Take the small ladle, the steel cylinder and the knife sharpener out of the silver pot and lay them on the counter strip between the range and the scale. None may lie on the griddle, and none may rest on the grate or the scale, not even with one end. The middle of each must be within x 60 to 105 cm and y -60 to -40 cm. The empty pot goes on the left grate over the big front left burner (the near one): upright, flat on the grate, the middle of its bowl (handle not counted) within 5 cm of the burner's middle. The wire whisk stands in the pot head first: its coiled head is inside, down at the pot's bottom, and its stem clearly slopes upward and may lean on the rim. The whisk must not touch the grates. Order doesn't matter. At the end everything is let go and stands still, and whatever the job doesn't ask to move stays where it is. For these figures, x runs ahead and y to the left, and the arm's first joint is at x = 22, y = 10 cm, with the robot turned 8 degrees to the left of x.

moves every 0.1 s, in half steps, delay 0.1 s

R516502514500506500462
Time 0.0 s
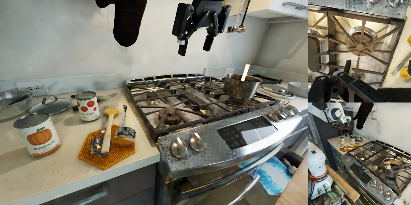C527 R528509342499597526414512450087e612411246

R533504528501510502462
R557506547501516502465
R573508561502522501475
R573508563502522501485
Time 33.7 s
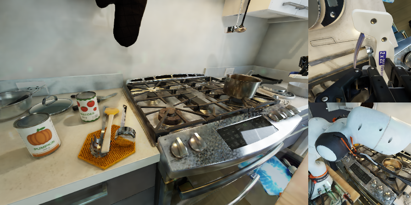C527 R704537420477597503493501400019e655449320

R572570497495478495490
R565586494493478496490
R557596495493478496490
R546602495495480495490
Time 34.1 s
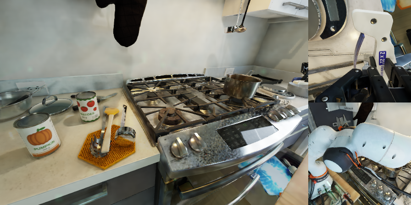C527 R713545420477597502502502400019e659460323

R532576497495486495490
R527576499495488495490e503598526
R525572499494488493490e499600525
R524574497494490493490
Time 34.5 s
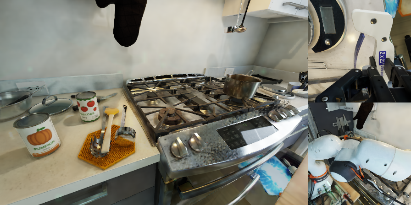C527 R717558419476597501510503401019e662472325

R519566495492492494490
R513560494493494496490e491590519
R509550493493496496490
R508542492493498496490
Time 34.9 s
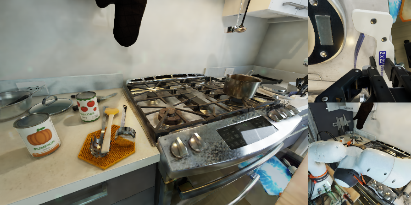C527 R720568420477597500514503401019e662482327

R506536492493498496490
R504530491493498496490
R504522491493498496490
R503520489493498496490e490542509
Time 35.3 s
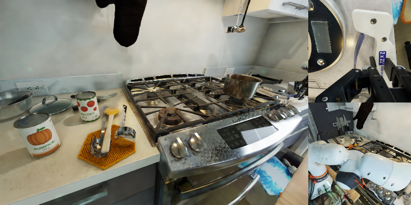C527 R720573421477597500514503401019e662487328

R503520489493498496490
R503524489493498496490e488548510
R503526489493498496490e488552510
R502522491493498496514e488552510
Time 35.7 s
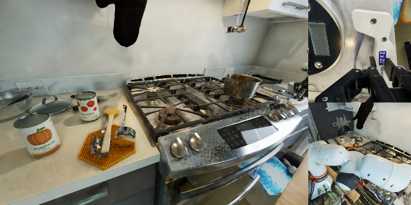C527 R720575420478597500515503401019e662489328

R502516491493500498510e488548508
R503510489494504500510e490542507
R506508484494506500500
R507510481494506500500
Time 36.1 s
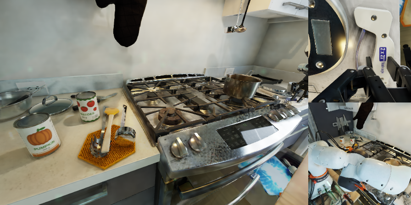C527 R720576422479598499518503402030e661492328

R505512482492506500500
R502510485494504500500e490522507
R500508492
R499504498
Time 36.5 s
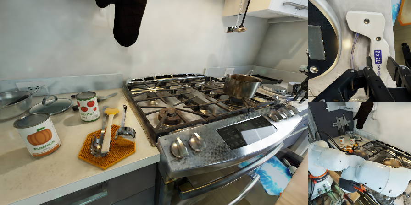C527 R721577419479598497515501401029e661495328

hold
R497498503
R497496503
R497496503
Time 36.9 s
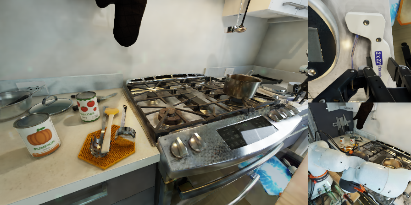C527 R721578419479598497515500401029e661497329

hold
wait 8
R501474498
R501446498
R490432503500504500507
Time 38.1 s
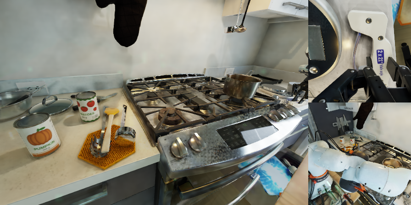C527 R720577420479598497515500401029e661495329

R475428499501506498507e542340449
R469448494502506499505e541344447
R442434487505510496500e536308428
R418440481505514496500
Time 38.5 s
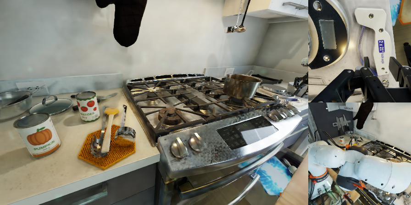C527 R720568422481598499513502401037e663486327

R394444476507516496500
R360466460502514499500
R353520443493506506500
R363566434487500512500
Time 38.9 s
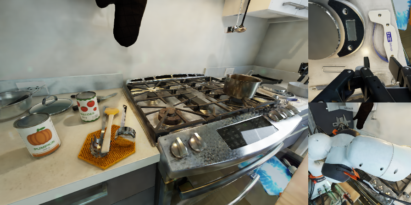C527 R721549428490599512502512401037e665464319

R397572444491500511500
R424524467503510503500
R433476481512518497500
R418446490515522496500
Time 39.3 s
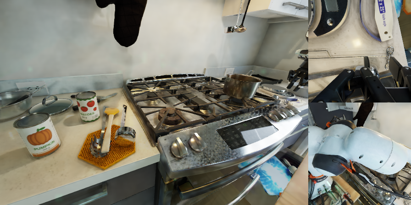C527 R704558421486599505503505400037e664455315

R426446489512518497500
R422446487511518495500
R420450487513520494500
R414450489515522494500
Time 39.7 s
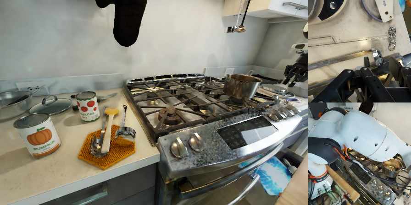C527 R693551421490599511494510401037e658443310

R430458486513518496500
R427456485513520494500
R426452487515522494500
R416448490517524493500
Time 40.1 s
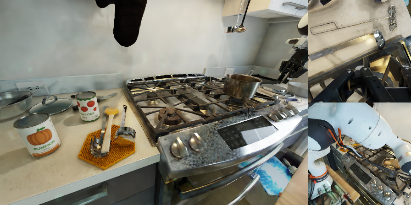C527 R682546421495599516486515402037e652434307

R433456492513518494500
R429456491513520494500
R426456494515522494500
R415454499517524493500
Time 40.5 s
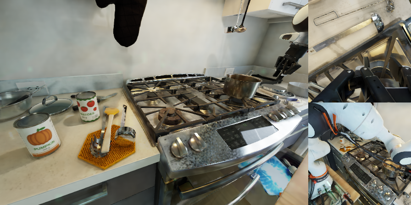C527 R672541421500598521479520404037e644427303

R429460497515518494500
R425462498515520494500
R422464497516522491500
R413464499518524491500
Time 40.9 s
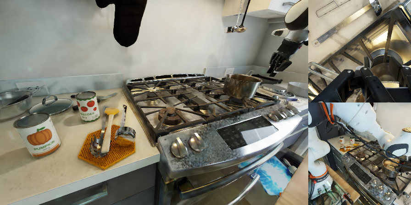C527 R660537421505597525471526408037e635421301

R431470498514518492500
R431478498516518489500
R432484500516520489500
R426492502518522489500
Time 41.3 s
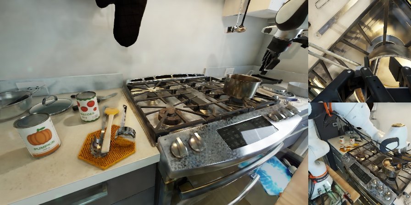C527 R649534420509595529465530411037e628418299

R435492504516518491500
R441492504515516494500
R452492505515514494500
R458492505513512494500
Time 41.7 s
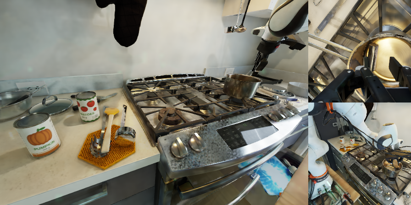C527 R637535420517593532458536417037e622417299

R460494507513510496500
R465494508512508497500
R471492508510506499500
R475490509510504499500
